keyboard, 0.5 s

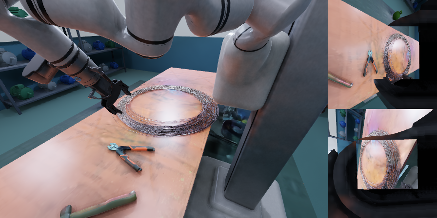R 395 359 783, -71 70 -6, 70 71 6, 61. L -135 212 400, 27 78 56, 33 -62 71, 62. Camera 472, 0 52 86, 100 0 0

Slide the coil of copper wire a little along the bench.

R> d1 r2 w2
